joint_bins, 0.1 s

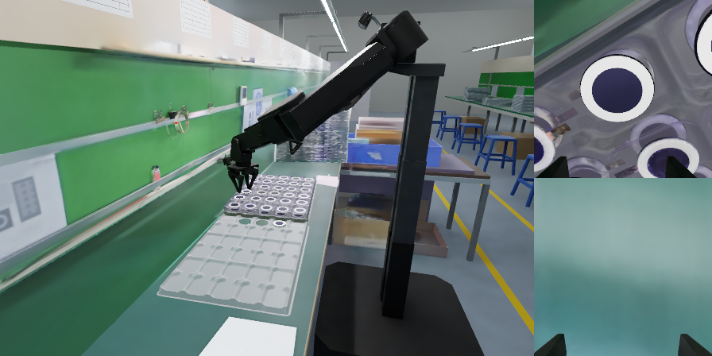R joints -35 48 70 -104 -64 -42 56, 386 -245 125, 26 5 -96, 18 -98 -1, 57. L joints 50 -28 -78 63 65 8 -69, 483 202 76, -1 1 -100, -48 -88 0, 48. Camera 113 1248 472, 25 -92 -31, -97 -26 0

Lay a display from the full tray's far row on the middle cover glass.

128 128 128 128 128 128 128 145 128 131 128 122 128 125 129 123
